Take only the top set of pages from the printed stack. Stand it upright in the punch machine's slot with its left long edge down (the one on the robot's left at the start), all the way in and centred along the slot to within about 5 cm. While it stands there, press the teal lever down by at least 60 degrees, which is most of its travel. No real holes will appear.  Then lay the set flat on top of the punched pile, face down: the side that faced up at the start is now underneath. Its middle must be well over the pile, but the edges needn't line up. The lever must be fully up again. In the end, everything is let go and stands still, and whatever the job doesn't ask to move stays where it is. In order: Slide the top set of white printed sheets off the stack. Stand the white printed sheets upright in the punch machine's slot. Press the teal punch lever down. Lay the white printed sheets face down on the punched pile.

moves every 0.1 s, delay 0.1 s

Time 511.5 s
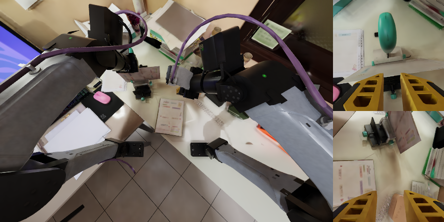C573 R512585308453576545523461589031 L461587336501579561600499500019

L502489515506498500500
L501490512505498500500
L500493508504498500500
L500496504
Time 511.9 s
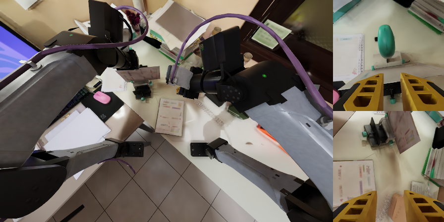C573 R512585308453576545523461589031 L461585339500576565600499501019

hold
hold
hold
hold
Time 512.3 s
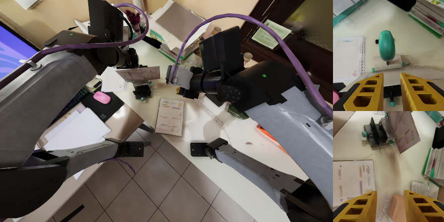C573 R512585308453576545523461589031 L461585339500575566600499502019

L498511508
L495520517499501500500
L494521527
L493518532
L493511537
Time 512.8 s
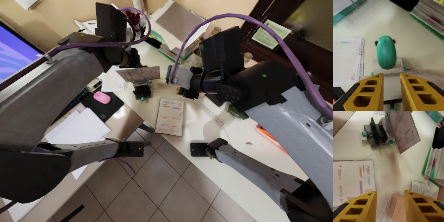C573 R512585308453576545523461589031 L460591346498577564600500503019

L495503543502503499500
L497500536503504498500
L497504537503504498500
L498508538503504498500
